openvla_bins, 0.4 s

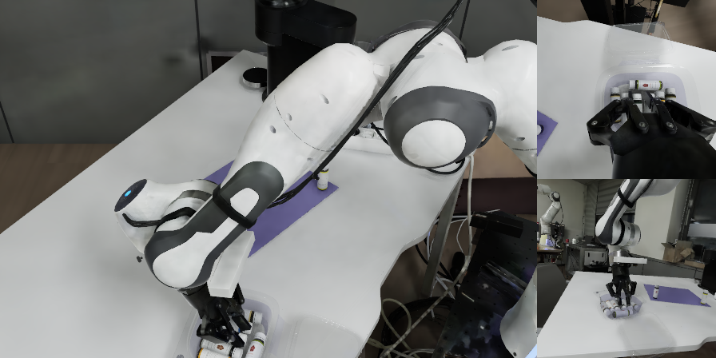R -51 281 1092, 48 75 46, -28 63 -73, 34. Camera 962, 0 -76 -65

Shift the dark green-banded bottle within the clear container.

128 128 128 128 128 127 69
